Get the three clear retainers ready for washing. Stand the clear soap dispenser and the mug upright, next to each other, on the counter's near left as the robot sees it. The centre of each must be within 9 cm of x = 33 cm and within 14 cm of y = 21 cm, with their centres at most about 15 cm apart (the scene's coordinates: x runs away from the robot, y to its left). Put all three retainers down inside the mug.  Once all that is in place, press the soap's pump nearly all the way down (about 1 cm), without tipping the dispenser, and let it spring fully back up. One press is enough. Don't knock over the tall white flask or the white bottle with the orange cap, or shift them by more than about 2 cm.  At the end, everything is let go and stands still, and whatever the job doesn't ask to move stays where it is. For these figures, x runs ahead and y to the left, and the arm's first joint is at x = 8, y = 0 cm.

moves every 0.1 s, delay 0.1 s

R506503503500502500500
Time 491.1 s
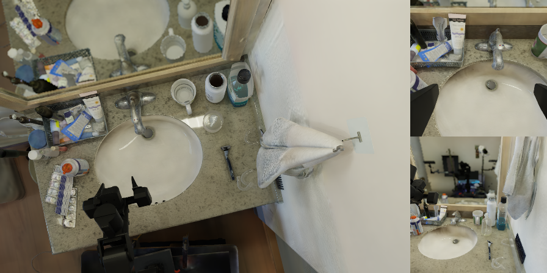C586 R434777238484566573597499522086

R512507506501503500500
R527514513502507500500
R538519518503509500500
R547524522504512500500
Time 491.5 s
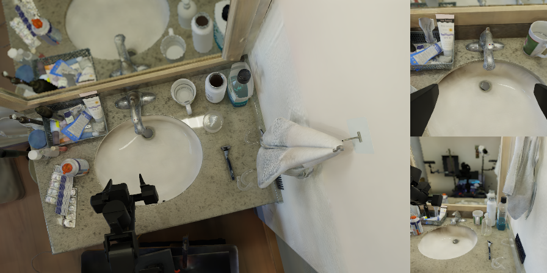C586 R441781242489565575599499515086

R551526524504513499500
R553528525504514499500
R554527525504514500500
R553527525504513500500
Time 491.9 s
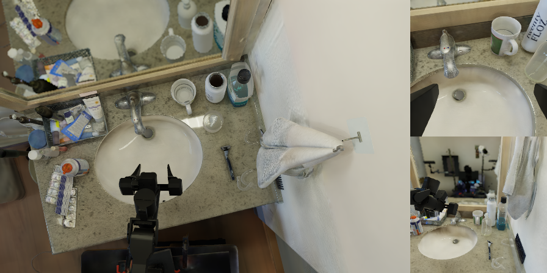C586 R462792251504561579600498497086

R554527525504513500500
R553528525504514500500
R553528525504514499500
R549527526504512499500
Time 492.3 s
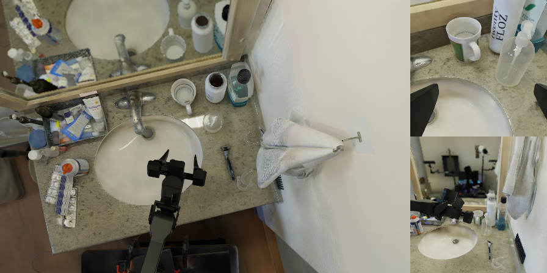C586 R483803261519556581598499478086

R547527528504511499500
R535525528503507500500
R525524527502505500500
R514517520
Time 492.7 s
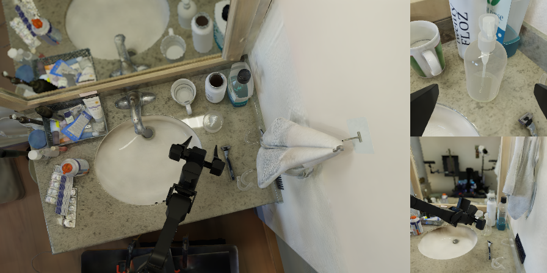C586 R499815272530553579594499465086

R507512514
R503504506
R501501502
hold
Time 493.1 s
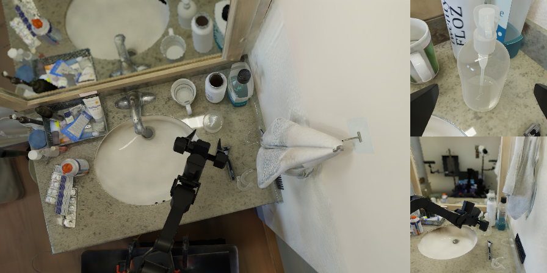C586 R502820276531553579593499464086

hold
R502501504
R503504507
R505510514
R507514520
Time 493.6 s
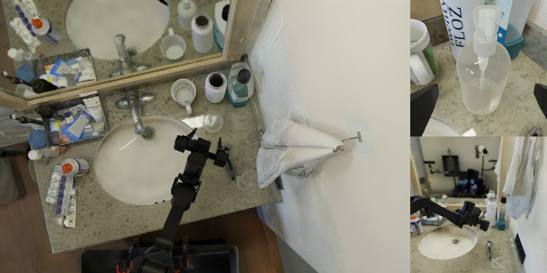C586 R503821278531552579593499464086

R509515524
R509515525
R508513521
R506510518
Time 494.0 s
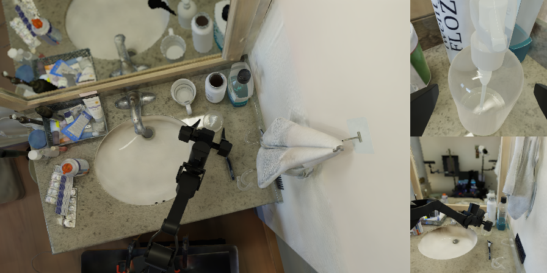C586 R506827287531552579593499464086

R504507511
R502505506
R501502502500500500495
R500500501500500500495
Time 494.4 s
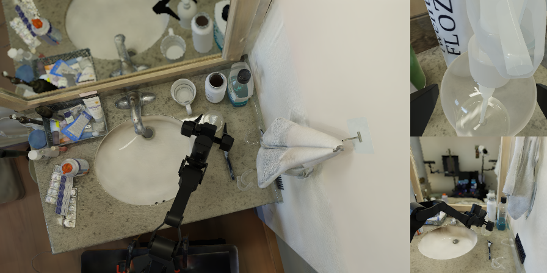C586 R508829291531552579593499464085

R500500500500500500491
R500500500500500500491
R500500500500500500495
R499500500500499500491
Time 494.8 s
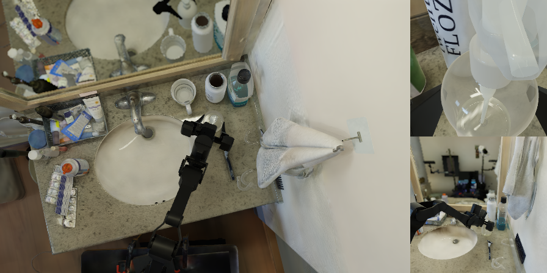C586 R508829292531552579593499464072

R500498500500500500495
R500497499500500500491
R499489498500500500491
R498484496500500500495
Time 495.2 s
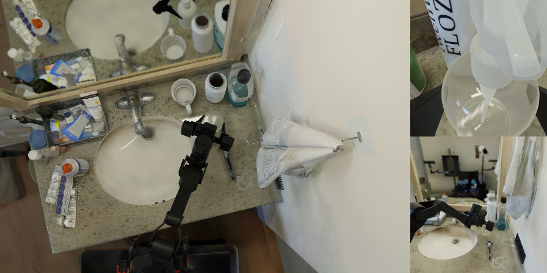C586 R508829291531553579593499464069

R498481495500500500492
R497480494500500500495
R498485495500500500495
R499489496501500500505
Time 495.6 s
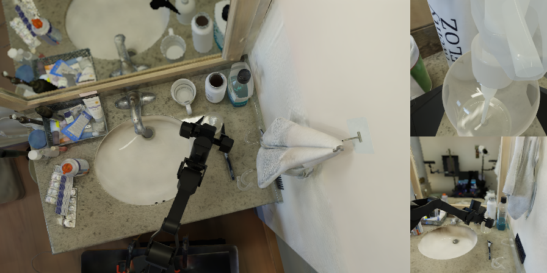C586 R507822289531553579593499464068

R500495497
R500498499
hold
hold
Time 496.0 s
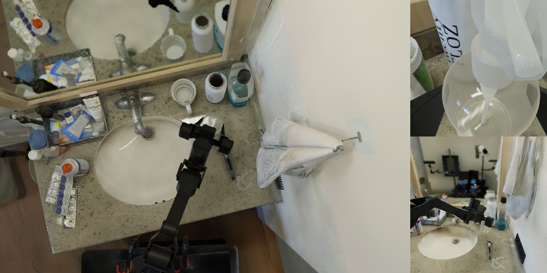C586 R507820289531553579593499464068

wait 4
R492499496500498500500
R486499492500496500500
R470501482500491500500
R457501474500487500500
R447502467500485499500
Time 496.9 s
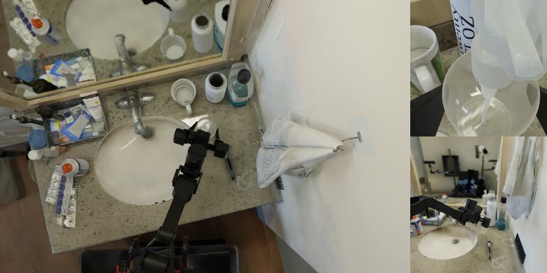C586 R499820283524553582596500471068

R442501465500483499500
R441502464500482500500
R441502464500482500500
R441502463500483500500
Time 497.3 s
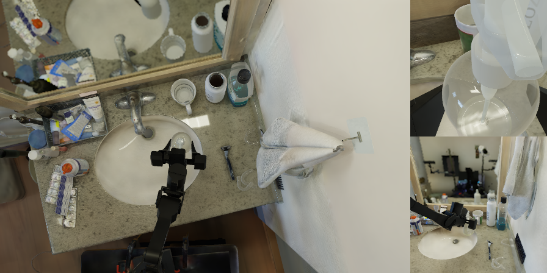C586 R476820269504552585600500495068

R440502463500482500500
R441503463499482500500
R440503462499482499500
R441502462500482500500
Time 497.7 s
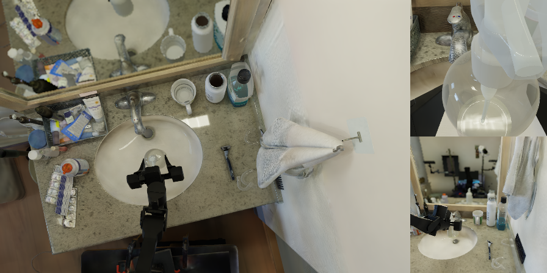C586 R452820255483552584598500520068

R441502463500482500500
R442502463500482500500
R441502462500482500500
R442502462500483500500
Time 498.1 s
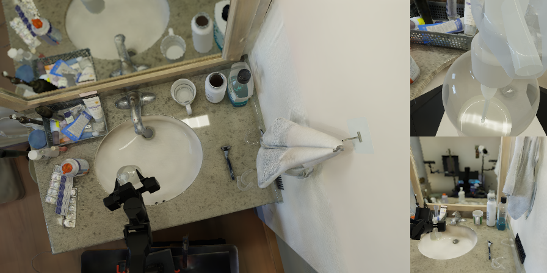C586 R431820242465552578591500541068

R441502463500483499500
R444504464500484499500
R448506466500486500500
R456510472499491500500
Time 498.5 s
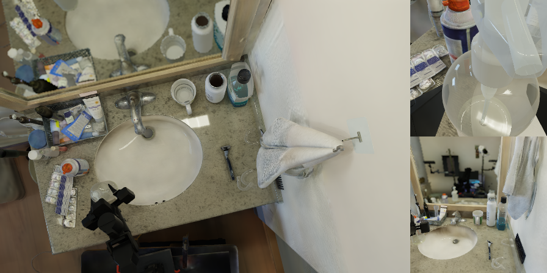C586 R405821225446553566577499564068

R463514477499494500500
R476516485
R483516490
R492513495
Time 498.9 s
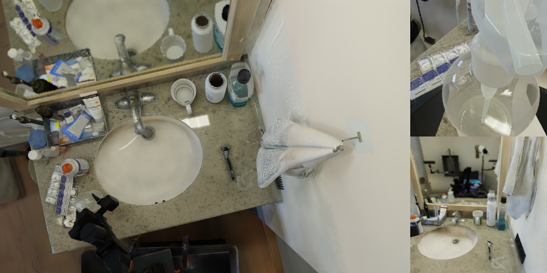C586 R393826217442553562572499569068

R497510497
R500507500
R500504500
R500502500
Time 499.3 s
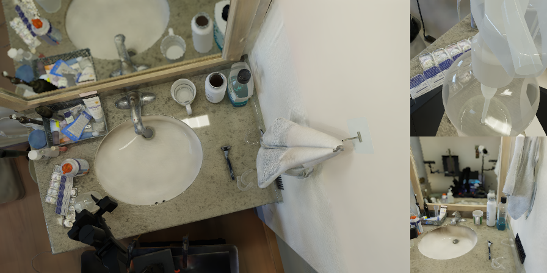C586 R391830216442552562572499569068

hold
R501502500
hold
R500501500500500500508
hold
R501501499500500500514
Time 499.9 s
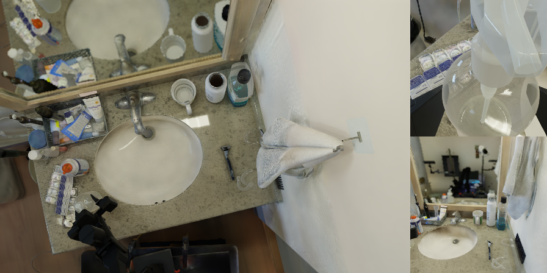C586 R390830216441552562572499569069

R501500499500500500509
R503498497499500499511
R505495495
R512493488498500498506
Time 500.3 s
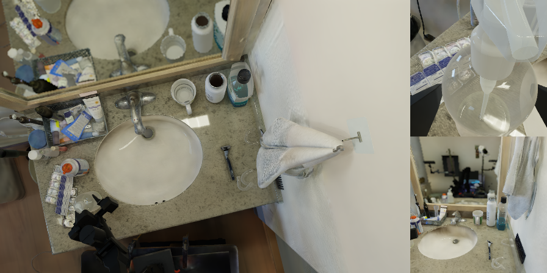C586 R392830215442553562572499569083

R518490482496501497500
R527487480494502495500
R533485481494504494500
R536483497494506495500
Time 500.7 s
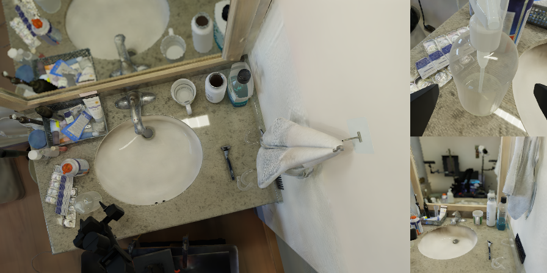C586 R398827209445559559573499568086

R537483513496509495500
R537485535498511497491
R535488548500512498491
R535489556502513498493
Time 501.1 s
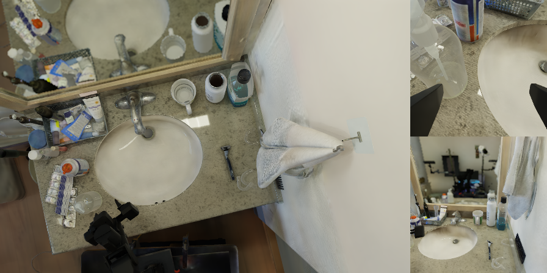C586 R415821216459567561582498557076

R533490557502513498500
R534490559502514498490
R535491559502514498500
R535490558503513498490
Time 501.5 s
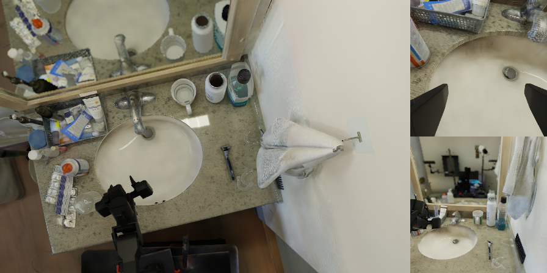C586 R428817239473567569591495541065

R536490558503514498500
R535490558502514498490
R535491558502514498500
R536490558502514498490
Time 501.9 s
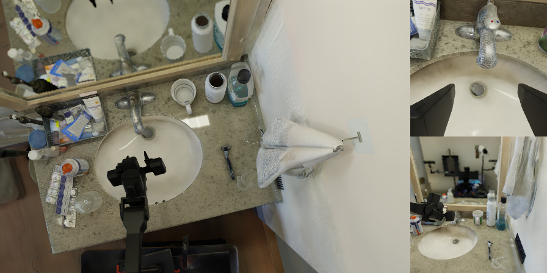C586 R440815259486566574596492525057

R536490558502514498500
R535489558502514498491
R535490558502514498500
R532494557502512498492
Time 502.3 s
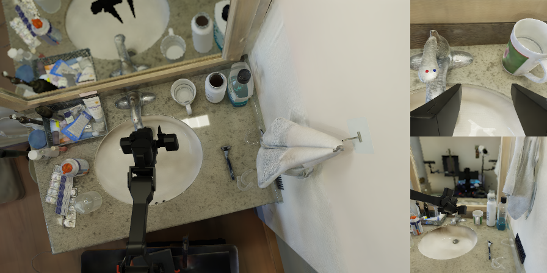C586 R456812285505565576599488504042

R531498554502510498500
R523507547502507499500
R516512541502504500500
R509513528
